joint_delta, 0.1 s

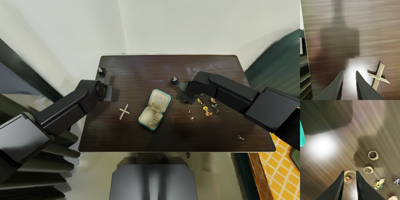R joints -38 28 64 -71 -44 15 67, 550 -153 54, 6 10 -99, 81 -59 0, 20. L joints 25 -34 -50 89 46 34 -59, 558 230 88, 37 -3 -93, -8 -100 0, 21. Torso joints 21. Base. Camera 221 24 637, 50 0 -87, 0 -100 0

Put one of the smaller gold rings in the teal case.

R500500495494500500500496 L500500500500500500500501 B500500500
